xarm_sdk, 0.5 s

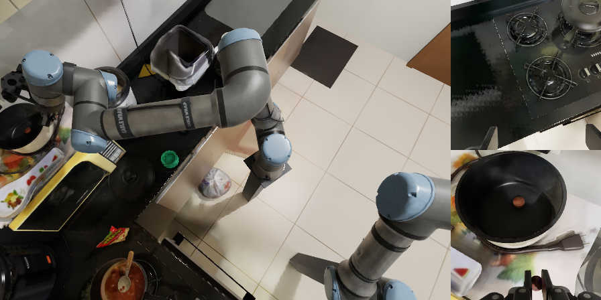R 593 -793 367, 39 -34 -85, -65 -76 0, 13. L 374 354 403, 46 -4 -89, -1 -100 5, 88. Camera 335 -164 1072, -19 -27 -94, -82 57 0
right.set_servo_cartesian([593.1, -792.8, 366.7, 179.9, -31.3, -40.9])
right.set_gripper_position(129)
left.set_servo_cartesian([373.9, 353.8, 402.9, 177.0, -27.4, 0.9])
left.set_gripper_position(850)

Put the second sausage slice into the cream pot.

right.set_servo_cartesian([739.1, -856.9, 343.1, 180.0, -31.5, -40.5])
right.set_gripper_position(1)
